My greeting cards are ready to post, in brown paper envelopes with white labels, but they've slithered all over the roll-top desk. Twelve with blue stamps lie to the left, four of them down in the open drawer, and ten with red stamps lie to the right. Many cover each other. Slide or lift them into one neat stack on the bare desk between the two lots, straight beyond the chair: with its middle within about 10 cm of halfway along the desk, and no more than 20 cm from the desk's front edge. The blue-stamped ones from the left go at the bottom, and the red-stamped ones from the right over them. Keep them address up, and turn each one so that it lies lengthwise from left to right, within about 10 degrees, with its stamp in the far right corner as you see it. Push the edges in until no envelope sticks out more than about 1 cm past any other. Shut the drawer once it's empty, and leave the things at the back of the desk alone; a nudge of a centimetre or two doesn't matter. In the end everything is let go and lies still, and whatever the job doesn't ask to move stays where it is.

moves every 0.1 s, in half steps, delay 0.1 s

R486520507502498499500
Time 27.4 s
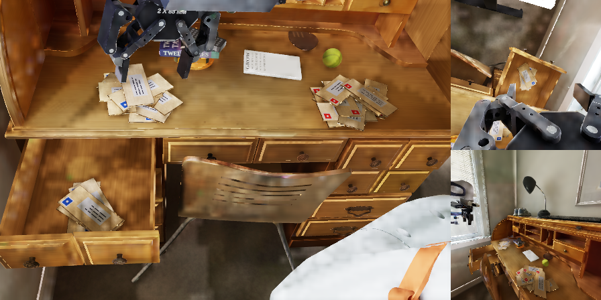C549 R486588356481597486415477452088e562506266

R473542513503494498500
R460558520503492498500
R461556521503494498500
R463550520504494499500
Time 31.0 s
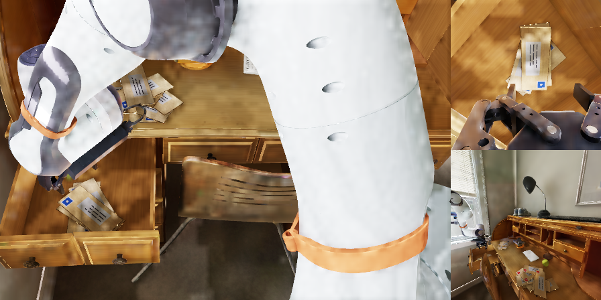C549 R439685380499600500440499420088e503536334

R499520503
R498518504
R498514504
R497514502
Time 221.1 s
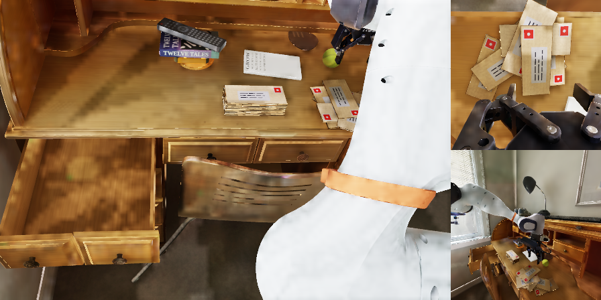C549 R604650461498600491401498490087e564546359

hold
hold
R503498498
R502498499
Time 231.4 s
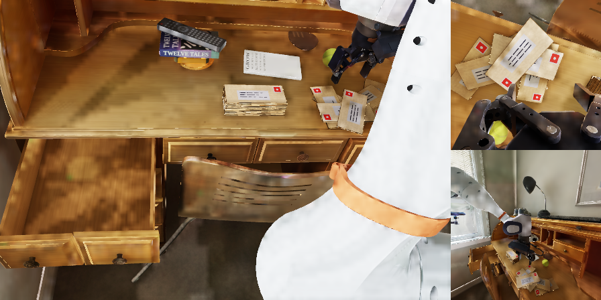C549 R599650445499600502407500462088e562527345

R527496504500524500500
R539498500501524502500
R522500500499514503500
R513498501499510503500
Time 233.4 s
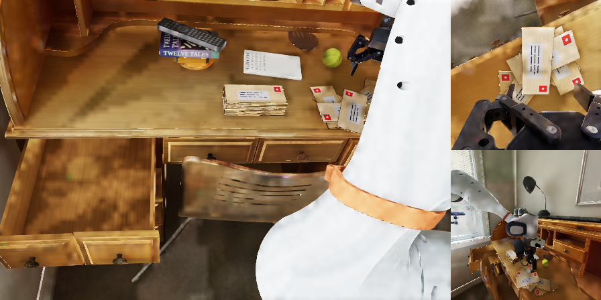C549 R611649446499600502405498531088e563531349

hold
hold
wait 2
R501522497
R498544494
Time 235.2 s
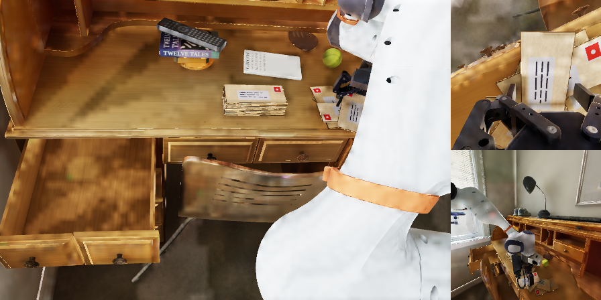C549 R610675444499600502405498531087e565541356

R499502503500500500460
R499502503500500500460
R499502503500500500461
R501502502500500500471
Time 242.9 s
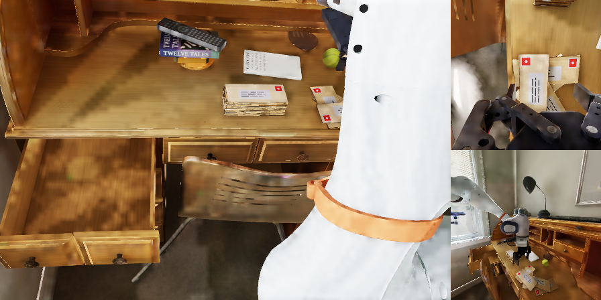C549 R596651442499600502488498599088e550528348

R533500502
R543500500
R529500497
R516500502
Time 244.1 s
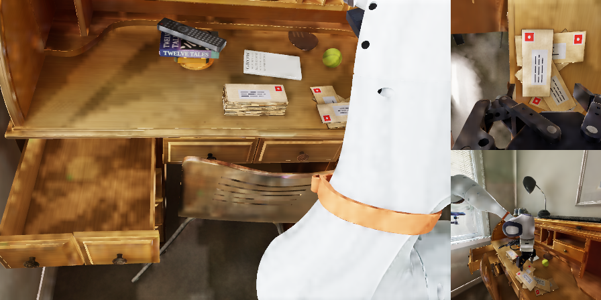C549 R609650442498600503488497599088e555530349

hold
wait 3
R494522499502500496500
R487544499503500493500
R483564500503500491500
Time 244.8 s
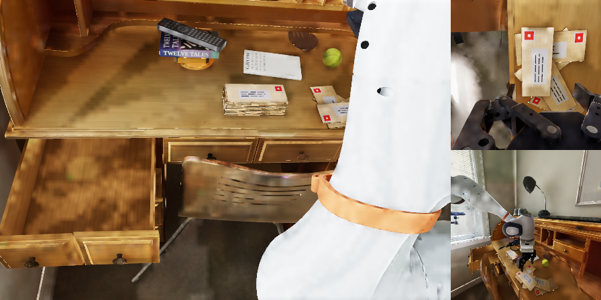C549 R608652442499600503487497599088e554531350

R487564502505500489500
R493556500506500491500
R494552499504502492500
R497546502
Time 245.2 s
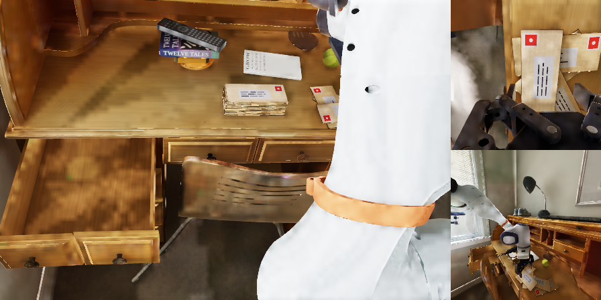C549 R606665442506600506487495599088e551535354

R498542504
R501532504
R503524505
R502516503
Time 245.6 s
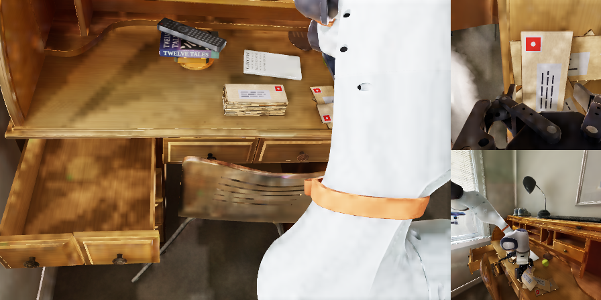C549 R606674442507600506488494599088e551540357

R499512503
R498506501500498500495
R499500503500498500495
R501498502500500500460
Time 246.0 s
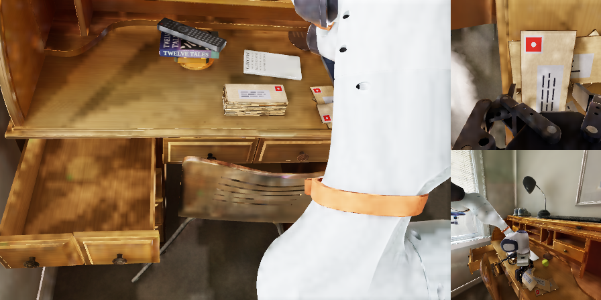C549 R606676442507600506487494599084e551541358

R500500500500500500460
R499500498500500500461
R499500498500500500471
R498486497500500500471
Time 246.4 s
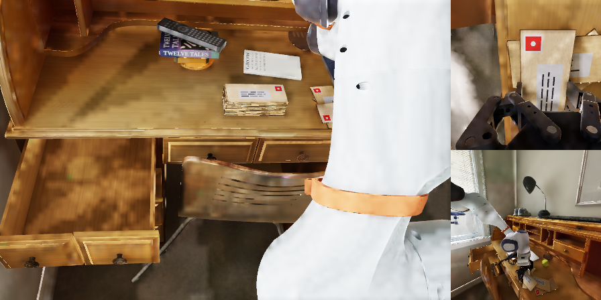C549 R606675442507600507487494599069e551541357

R498472497500500500471
R489446495496500505490
R482430495491500508490
R477430498490500509490
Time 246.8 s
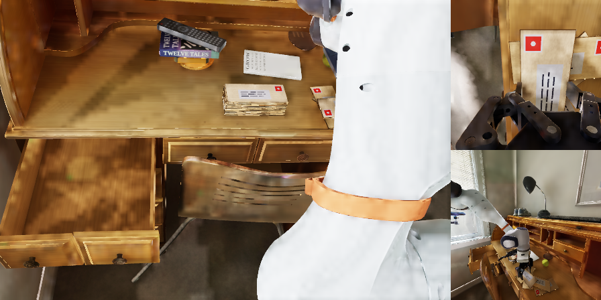C549 R604668442505600505487495599069e551538355

R474440501490502509490
R486474500493502504490
R497492499
R503504498
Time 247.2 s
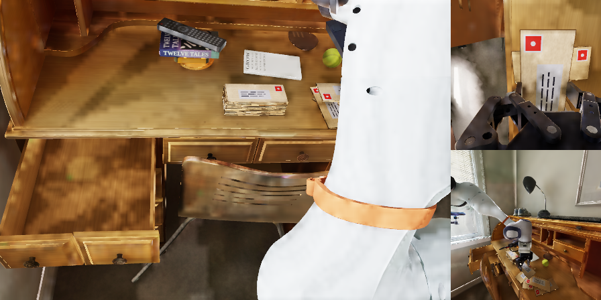C549 R600659442499600500488500599069e551533352

hold
hold
hold
R502500499500452500490
R500500500500406500490
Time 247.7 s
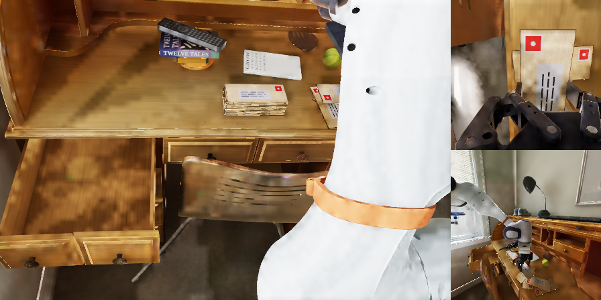C549 R601659442500600499480501598069e552533352

R500498500499394503490
R503498498499394503490
R500500500501394502490
R500500500501394502490
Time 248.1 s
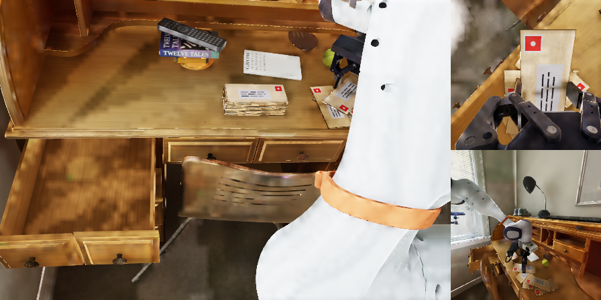C549 R601659443500600499411501546069e557532351

R501500497501394502490
R499498498499394503490
R478498500501426502490
R457498500500456500490
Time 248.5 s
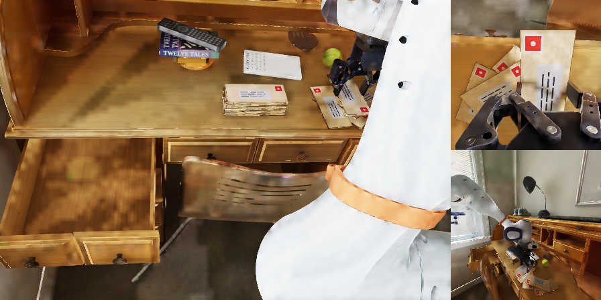C549 R601659443500600499402500481069e562531349

R440496500500462500490
R443496498500464500490
R454496497501464502490
R453496498500462500490
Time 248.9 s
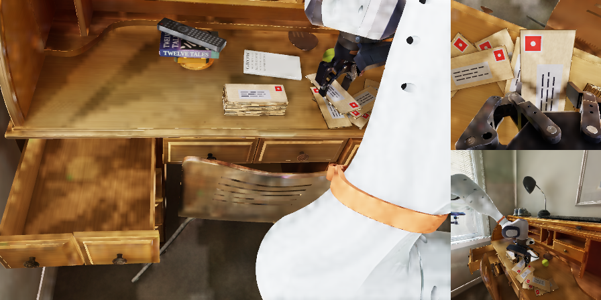C549 R589659443501600499411500453069e560529348

R447496500500462500490
R448496499500464500490
R448498499501464502490
R450496497501464502490
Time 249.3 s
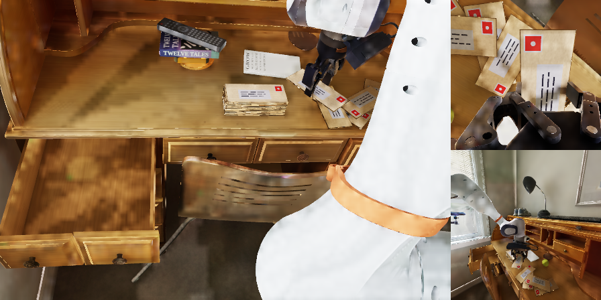C549 R578658444501600499428500431069e558527346

R448496499500464500490
R448496499500462500490
R450498500500462500490
R451500499500464500490
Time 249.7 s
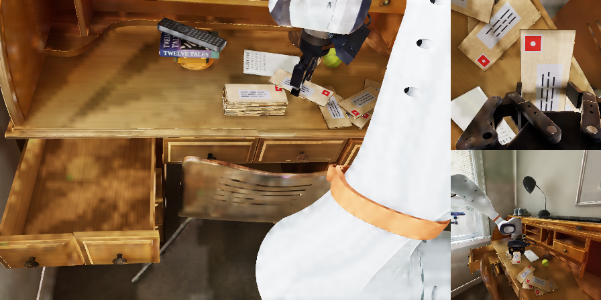C549 R567658444501600499450500413069e556526345

R451498499500464500490
R446498498501462502490
R448500499501462502490
R451502499500464500490
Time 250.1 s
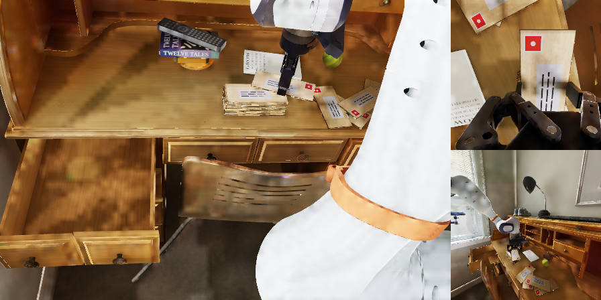C549 R555658444501600499477500403069e554526345

R451506499500464500490
R452508501500466500490
R472508502500480500490
R481510503500488500490
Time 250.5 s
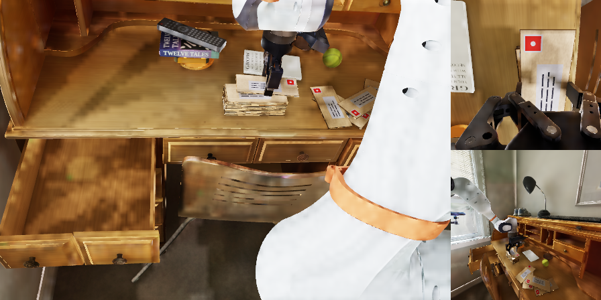C549 R545659444501600500501500400069e552526346

R479510502500488500490
R474512501500488500490
R484508501500492500490
R495510503
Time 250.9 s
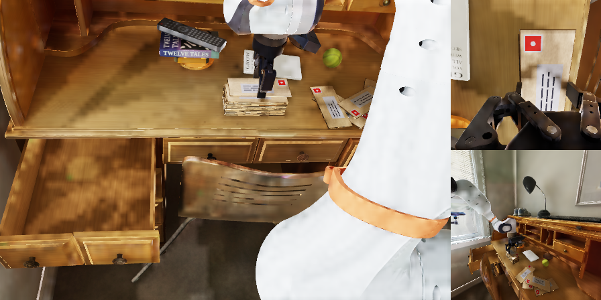C549 R541661443501600499509499400069e551527347

R498512504
R497516502
R497514502
R497512502
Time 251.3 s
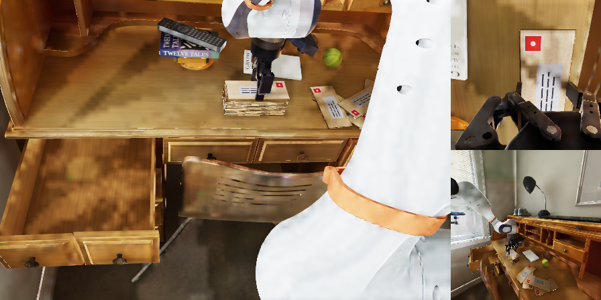C549 R540663444501600499510499401069e551529348

R499510503
R499506503500500500518
R501502502500500500518
R501502502500500500518
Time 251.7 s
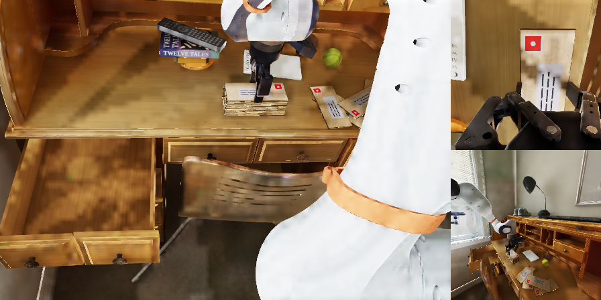C549 R540665444501600499510499401073e551529349

R500500500500500500511
hold
hold
hold
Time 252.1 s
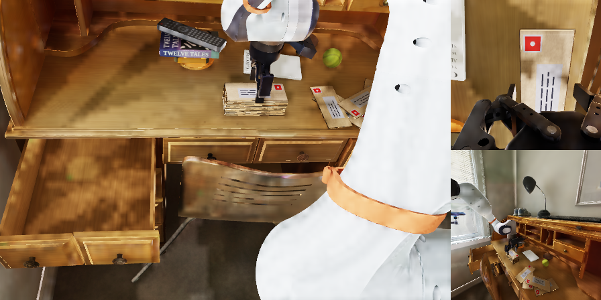C549 R540665444501600499510499401087e551529349

R506482501
R508464502
R531456503500514500500
R547464505500526500500
R561482507498532501500
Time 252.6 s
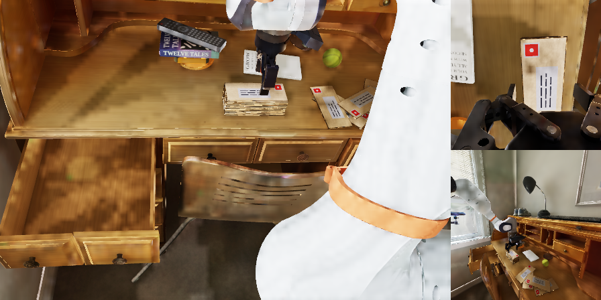C549 R544658445501600500503500400087e552527346

R559488509499536503500
R557490510499536503500
R557492510498536501500
R556494511498536501500
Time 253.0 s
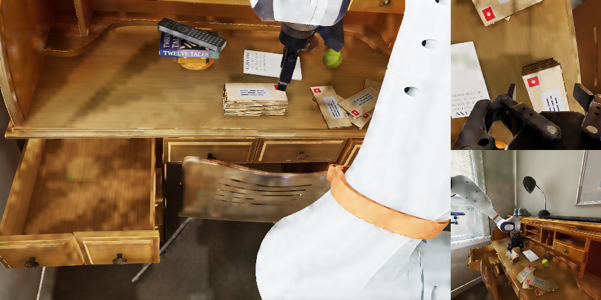C549 R558656447500600500476500403087e555527346

R558496514498536501500
R560498510498536501500
R560498510498536501500
R557496512500536500500
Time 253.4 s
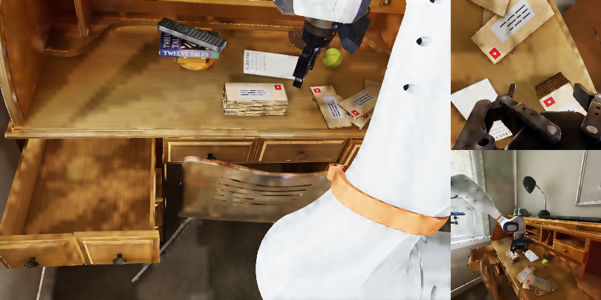C549 R572654449500600499447499415087e558529348

R557498512500538500500
R558498511498538501500
R558498511499536503500
R559496513499536503500
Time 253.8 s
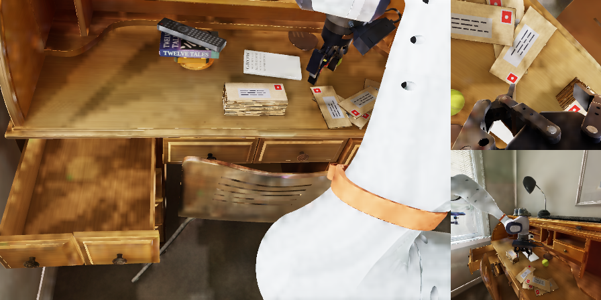C549 R585654452499600499426499433087e561531350

R558496511498536501500
R558496514498536501500
R558496514498536501500
R558498511498536501500
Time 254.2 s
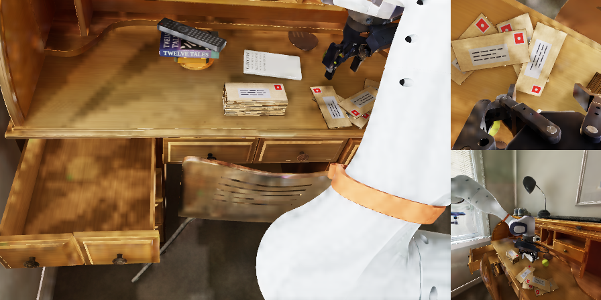C549 R598653454499600499410498456087e564535352

R558498511498536501500
R558496514498536501500
R558496514498536501500
R533498509499520503500
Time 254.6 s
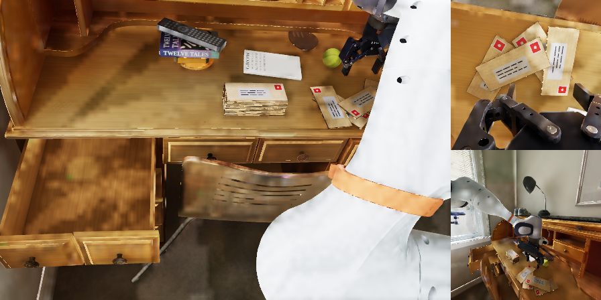C549 R611652456499600498401498483087e568540355

R526500507499516503500
R529498507500522500500
R537496509500522500500
R521500505498512501500
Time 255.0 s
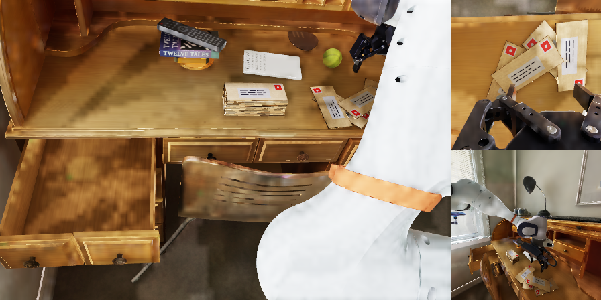C549 R618652457498600498400498497087e570543356

R513500505498510501500
R516498506500512500500
R518498505501510502500
R514500503499508503500
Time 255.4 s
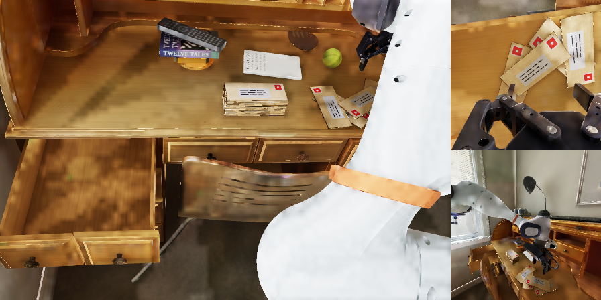C549 R621652458498600498400498504087e571546357

R511500502498508501500
R512500504500508500500
R512498504501508502500
R508498502
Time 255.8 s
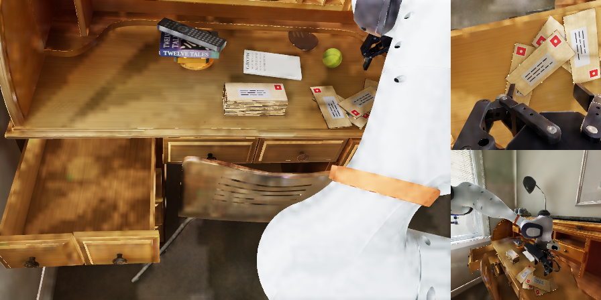C549 R624652458498600498400498510087e572548358

R503500501498546501500
R497502502497590499500
R495500503496602498500
R497500502497600499500
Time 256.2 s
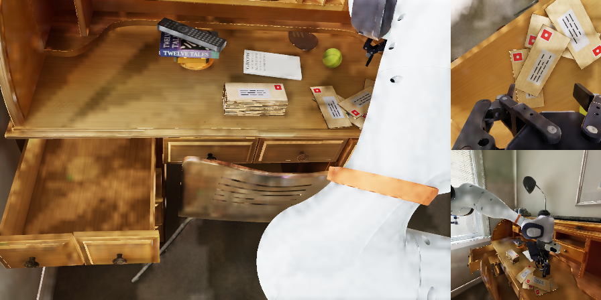C549 R624652458497600498421499561087e571549359

R500500500497556499500
R502500499500512500500
hold
hold
